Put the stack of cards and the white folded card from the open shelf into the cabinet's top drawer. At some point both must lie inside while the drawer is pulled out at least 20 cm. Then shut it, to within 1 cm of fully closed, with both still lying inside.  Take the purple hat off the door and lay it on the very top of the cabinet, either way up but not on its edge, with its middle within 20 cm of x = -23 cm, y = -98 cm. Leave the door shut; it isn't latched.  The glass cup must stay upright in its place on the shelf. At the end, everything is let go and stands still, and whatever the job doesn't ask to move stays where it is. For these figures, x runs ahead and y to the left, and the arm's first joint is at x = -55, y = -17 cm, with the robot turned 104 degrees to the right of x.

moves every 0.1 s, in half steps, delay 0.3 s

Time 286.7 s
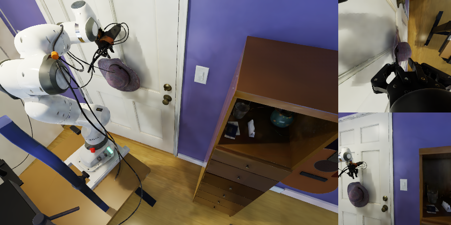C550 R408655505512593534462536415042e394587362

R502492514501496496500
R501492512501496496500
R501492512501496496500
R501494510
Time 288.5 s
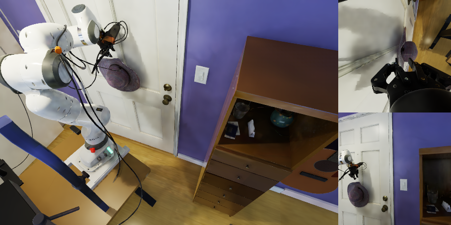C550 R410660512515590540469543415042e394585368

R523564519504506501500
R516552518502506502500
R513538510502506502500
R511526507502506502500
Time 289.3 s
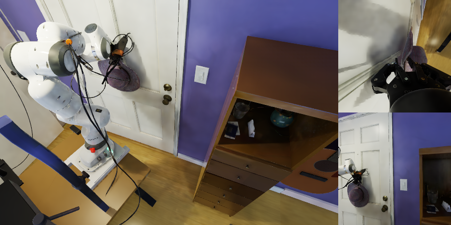C550 R417679519517587545472548417042e395583381

R507502493500506502500
R507502493500506502500
R507502493500506502500
R505502493
R501502494
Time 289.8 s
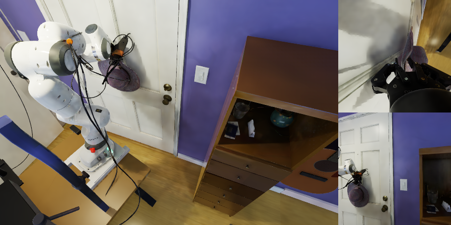C550 R417679519517587546471549418042e395583381

R499502494
R499500494
R500500496
hold
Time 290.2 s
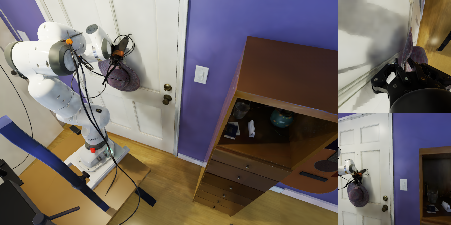C550 R418679519517587545469548418042e395583381

hold
R500496498
R500496498
hold
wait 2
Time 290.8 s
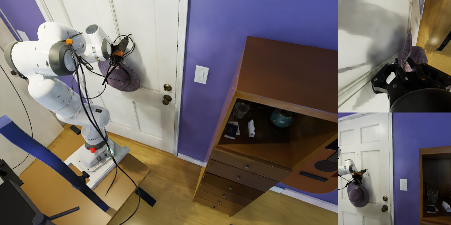C550 R418680519517588545469548418042e395583381

R500500498500500500460
R500502500500500500460
R500502500500500500462
R500500500500500500471
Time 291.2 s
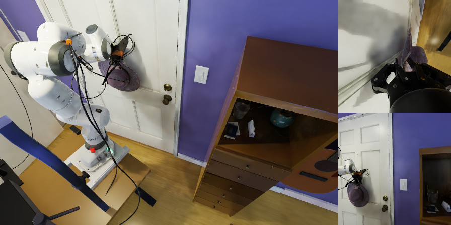C550 R418679518517587545469549418038e395583381

R500500502500500500481
R500500502500500500482
R500500502500500500482
R500500502500500500482
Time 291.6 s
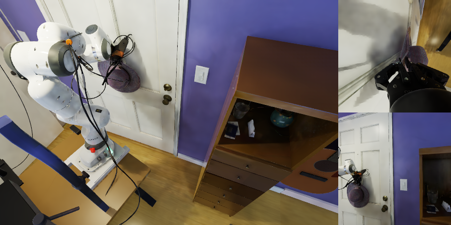C550 R418680518517587545469548418018e395583380

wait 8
R500492502
R500486502
R500468502
R500450502
R500436484
R498426466
R496420432
R494420404498500502490
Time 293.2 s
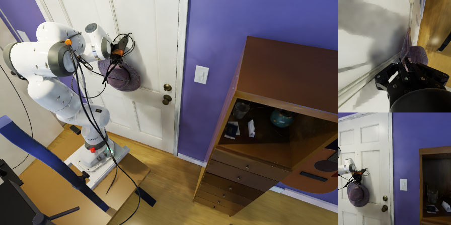C550 R418676519518587546468549419018e395583378

R507422378495514505490
R517430359493526509490
R539436344490552513490
R558440338488572516490
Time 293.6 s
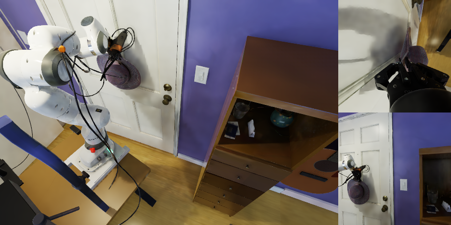C550 R420666512520587545467549420018e393585368

R571440338488588516490
R573440344486594516490
R572432354488598518490
R572424364491600521490
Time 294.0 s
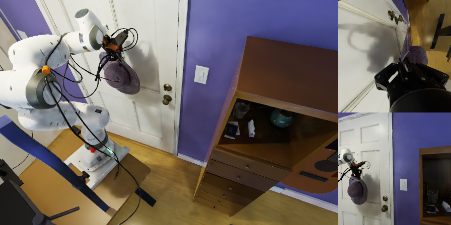C550 R429656490526591533443542429018e388592352

R571416372495602523490
R572410380497602525490
R571404388501604526490
R573398394506604530490
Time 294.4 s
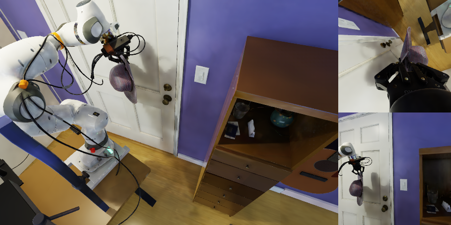C550 R445645463532594510410533472018e376596348

R576396402508606531490
R579394408510606531490
R580394413514604531490
R581392419520602532490
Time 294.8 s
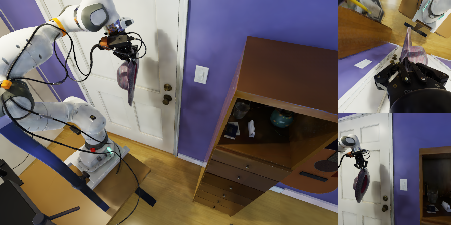C550 R456633445526597498405526520018e370596354

R581390425530598531490
R582388427538594528490
R582386429549590522490
R582386431559588519490
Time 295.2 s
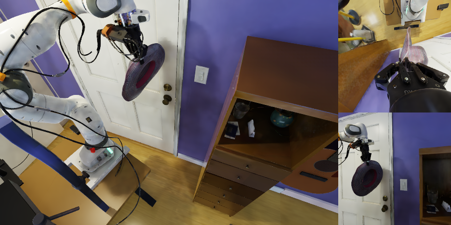C550 R471616425511599497434510575018e372590364

R580384432570584511490
R578384432575580507490
R583384435581578500490
R589384439582578496490
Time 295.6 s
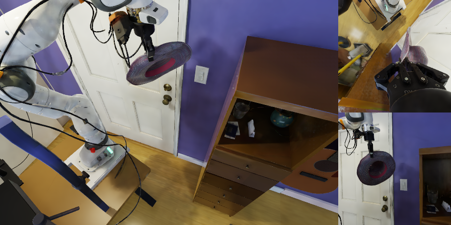C550 R484601410508597521479481596018e376588369

R600392445578576492490
R606402448573574491490
R618418457563568490490
R626434462557564489490
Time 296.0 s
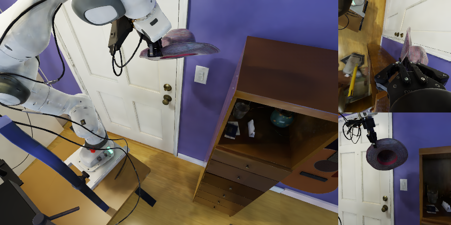C550 R495587398523584548514448584018e376588369

R644458472547558490490
R656474476539554489490
R671492483527548491490
R684504485519546490490
